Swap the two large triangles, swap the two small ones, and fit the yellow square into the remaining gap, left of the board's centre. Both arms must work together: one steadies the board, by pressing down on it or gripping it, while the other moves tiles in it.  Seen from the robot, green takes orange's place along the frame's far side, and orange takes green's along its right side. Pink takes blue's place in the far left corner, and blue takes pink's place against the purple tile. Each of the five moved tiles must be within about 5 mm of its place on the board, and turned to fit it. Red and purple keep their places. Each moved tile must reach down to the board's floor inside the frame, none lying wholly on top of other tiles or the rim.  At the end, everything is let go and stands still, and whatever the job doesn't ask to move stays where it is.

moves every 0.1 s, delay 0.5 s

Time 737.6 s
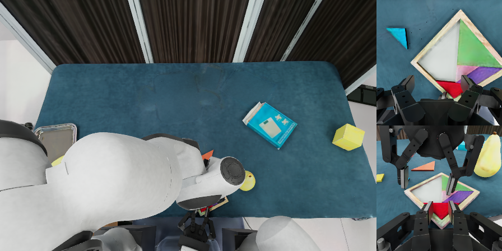C567 R514711258527542587596499471027e517567199 L511709269479597493593518469074e458555247

R500534487489501503500 L500506500
R500534487489501503500 L501506500
R500534487489501503500 L501506501
R500534487489501502500 L501505502501497499500
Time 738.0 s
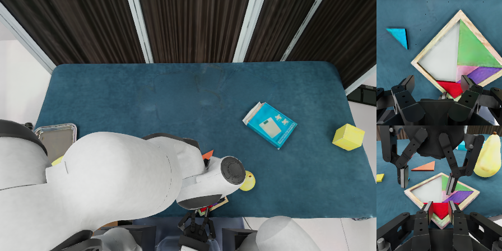C567 R514711258527542587596499471027e517567199 L510709269479597492593518469074e458555248

R500534487489501503500 L502504502501496499500
R500534487489501503500 L502504502501496499500
R500534487489501502500 L502503502501497499500
R500534487489501502500 L502503501501497499500
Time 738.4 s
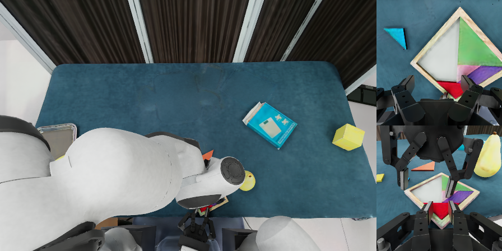C567 R514711258527542587596499471027e517567199 L510710269478597492592518466074e458556249

R500534487489501503500 L502502501501497499500
R500534487489501503500 L502502501502497499500
R500534487489501502500 L502501501
R500534487489501502500 L502501500
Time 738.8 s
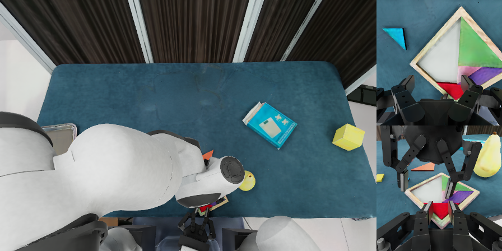C567 R514711258527542587596499471027e517567199 L510711269478597491593518467074e458556251

R500534487489501503500 L502501499
R500534487489501502500 L501500498
R500534487489501502500
R500534487489501503500
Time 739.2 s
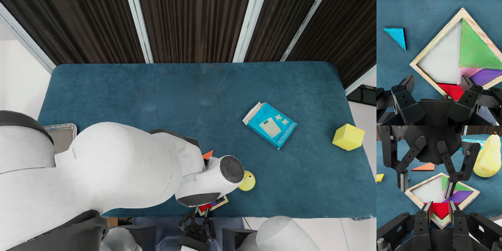C567 R514711258527542587596499471027e517567199 L510711270478597491593518469074e458557251

R500534487489501502500
R500534487489501502500
R500534487489501503500
R500534487489501502500 L498500500500500500460
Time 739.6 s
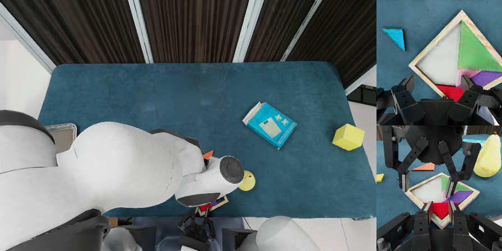C567 R514711258527542587596499471027e517567199 L511712269479597492594518470074e459557251

R500534487489501502500 L498500500500500500460
R500534487489501502500 L498500500500500500460
R500534487489501502500 L496500500500500501460
R500534487489501502500 L495500500500500501474
R500534487489501502500 L495500500500500501485
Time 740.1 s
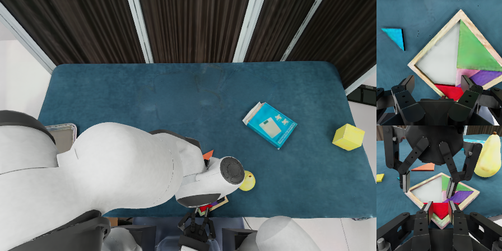C567 R514711258527542587596499471027e517567199 L511712269479597492594518470073e459557251

R500534487489501503500 L495500500500500501493
R500534487489501502500 L495500500
R500534487489501502500 L495494500
R500534487489501502500 L495488500
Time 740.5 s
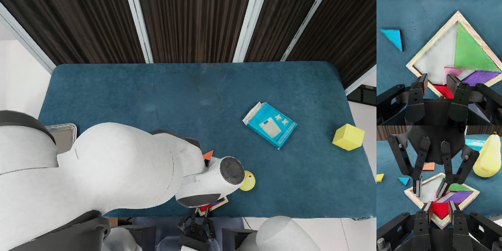C567 R514711258527542587596499471027e517567199 L512712269480598492594517470024e459557251

R500534487489501502500 L497486500500502500500
R500534487489501502500 L498485501501504498500
R500534487489501502500 L502486503503509493500
R500534487489501503500 L506487505504513489500
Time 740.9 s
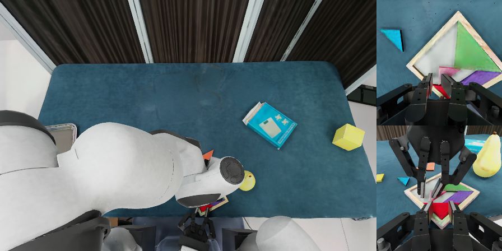C567 R514711258527542587596499471027e517567199 L511712269480598492594517470018e459557251

R500534487489501502500 L509489506505516486519
R500534487489501503500 L509490507505516486519
R500534487489501502500 L506491507505513489518
R500534487489501503500 L504492506504510491506
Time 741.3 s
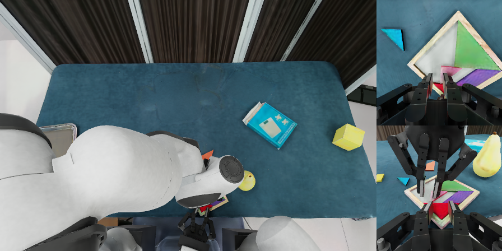C567 R514711258527542587596499471027e517567199 L512710269481598492593515468018e458556249

R500534487489501502500 L504493506503508493500
R500534487489501503500 L503493505502522495500
R500534487489501502500 L502493505502536497500
R500534487489501502500 L502493505502547497500
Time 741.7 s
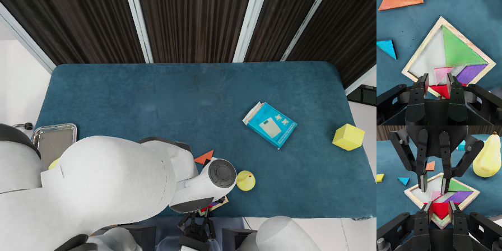C567 R514711258527542587596499471027e517567199 L515709270494600497589504455036e457554246

R500534487489501502500 L502493505502552498500
R500534487489501502500 L501497504502538498500
R500534487489501502500 L501500504502522499500
R500534487489501502500 L501504503502511499500
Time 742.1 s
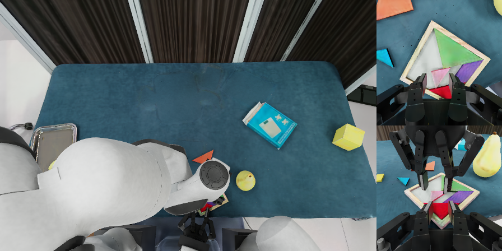C567 R514711258527542587596499471027e517567199 L515709270498600498579500439036e456554246

R500534487489501502500 L503503502501506499500
R500534487489501502500 L504503501500503498500
R500534487489501502500 L507502498
R500534487489501502500 L507501498
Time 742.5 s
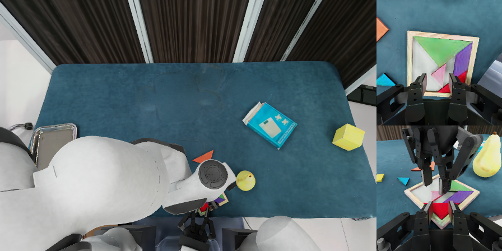C567 R514711258527542587596499471027e517567199 L515709271499600499549500413036e455554246

R500534487489501502500 L507500498
R500534487489501503500 L507500499
R500534487489501502500 L506500499
R500534487489501502500 L504500499
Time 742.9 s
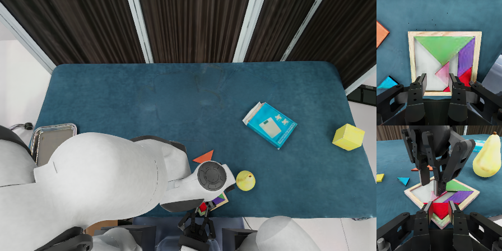C567 R514711258527542587596499471027e517567199 L514709272498600500545501411036e455554247

R500534487489501503500 L503500500
R500534487489501502500 L502500501
R500534487489501502500 L502500501
R500534487489501503500 L502500501
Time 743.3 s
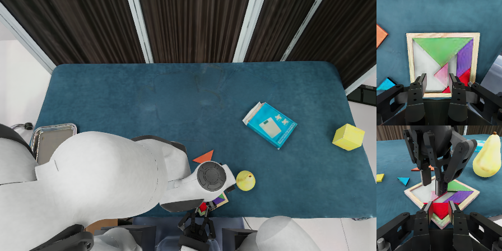C567 R514711258527542587596499471027e517567199 L515709272499600500544500410036e455555247

R500534487489501502500 L502499502
R500534487489501502500 L502499502
R500534487489501502500 L501500502
R500534487489501502500
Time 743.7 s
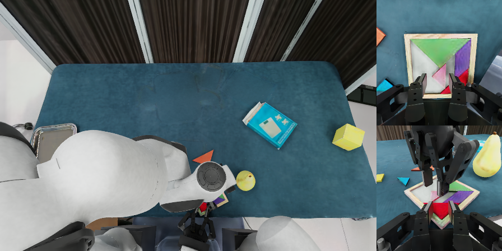C567 R514711258527542587596499471027e517567199 L515710271500600500544500410036e455555248

R500534487489501502500
R500534487489501502500
R500534487489501502500
R500534487489501502500
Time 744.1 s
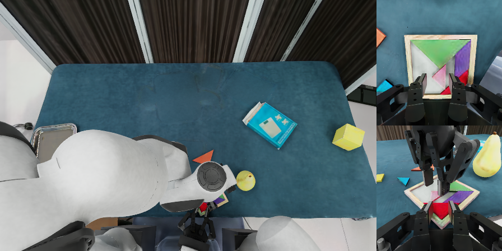C567 R514711258527542587596499471027e517567199 L516709271500600500544500410036e455555248

R500534487489501502500
R500534487489501502500 L500502500
R500534487489501502500 L501504499
R500534487489501503500 L501506499
